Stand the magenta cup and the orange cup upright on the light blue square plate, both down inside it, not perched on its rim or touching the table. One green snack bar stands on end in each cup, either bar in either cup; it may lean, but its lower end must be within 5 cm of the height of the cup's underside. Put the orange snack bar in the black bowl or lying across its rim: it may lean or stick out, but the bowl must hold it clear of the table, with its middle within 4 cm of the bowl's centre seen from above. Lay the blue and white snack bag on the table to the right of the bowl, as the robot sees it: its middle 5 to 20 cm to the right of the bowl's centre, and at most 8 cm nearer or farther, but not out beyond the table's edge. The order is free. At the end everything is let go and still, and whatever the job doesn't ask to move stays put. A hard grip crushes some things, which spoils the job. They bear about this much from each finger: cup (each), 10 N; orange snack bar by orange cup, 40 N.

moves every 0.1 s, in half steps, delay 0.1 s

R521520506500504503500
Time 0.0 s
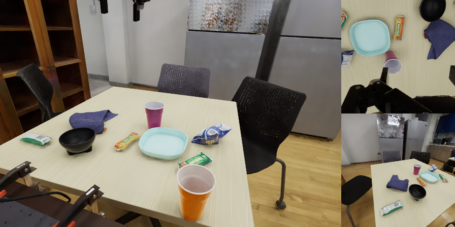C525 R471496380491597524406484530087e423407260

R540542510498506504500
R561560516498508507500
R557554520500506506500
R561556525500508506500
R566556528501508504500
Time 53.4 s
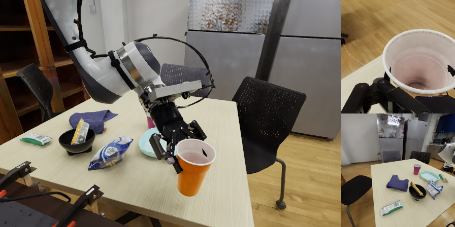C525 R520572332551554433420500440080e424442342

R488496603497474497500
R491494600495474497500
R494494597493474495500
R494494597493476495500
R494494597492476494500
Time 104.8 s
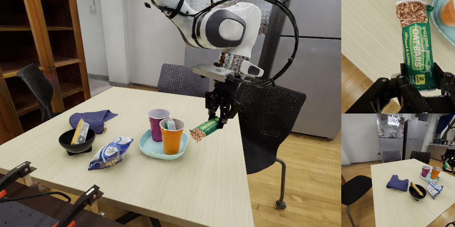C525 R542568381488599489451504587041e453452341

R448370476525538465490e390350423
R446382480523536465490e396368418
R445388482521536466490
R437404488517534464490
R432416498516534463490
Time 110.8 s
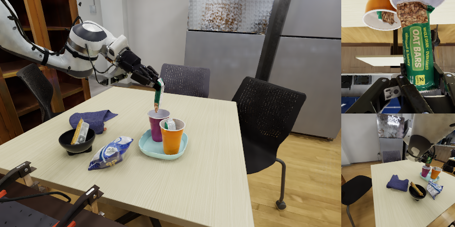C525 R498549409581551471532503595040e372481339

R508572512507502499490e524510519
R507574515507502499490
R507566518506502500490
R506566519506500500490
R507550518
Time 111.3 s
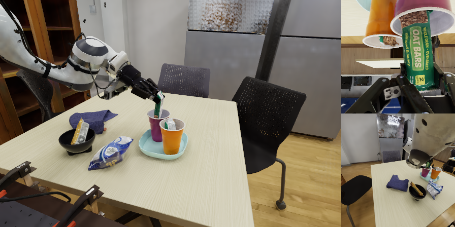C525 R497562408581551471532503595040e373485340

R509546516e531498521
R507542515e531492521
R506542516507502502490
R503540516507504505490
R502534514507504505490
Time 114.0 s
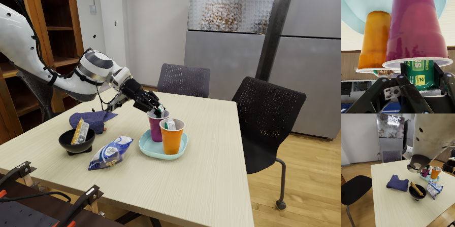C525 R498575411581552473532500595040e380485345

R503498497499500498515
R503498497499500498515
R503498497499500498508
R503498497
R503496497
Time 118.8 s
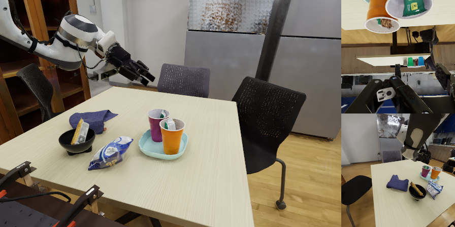C525 R488545414581551472532500595055e373469338

done
